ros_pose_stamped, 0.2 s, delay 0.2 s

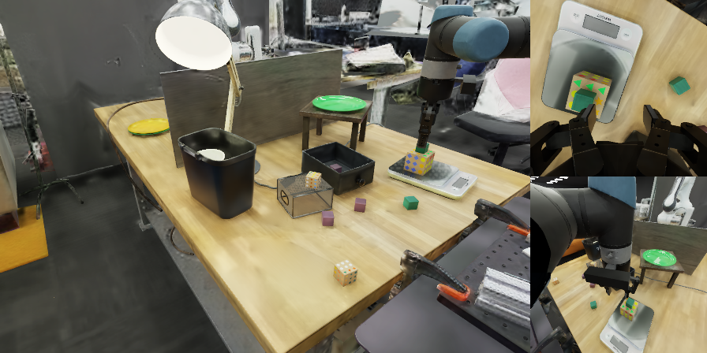R 502 -242 141, 0 0 -100, -41 91 0, 54. Camera 136 555 466, 69 -53 -48, -62 -79 -2
pose: {position: {x: 0.5025, y: -0.2420, z: 0.1410}, orientation: {x: 0.207, y: -0.978, z: -0.001, w: 0.001}}
gripper: {position: 0.0538}

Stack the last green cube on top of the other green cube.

pose: {position: {x: 0.4507, y: -0.1410, z: 0.0774}, orientation: {x: 0.478, y: -0.878, z: -0.001, w: 0.001}}
gripper: {position: 0.0542}
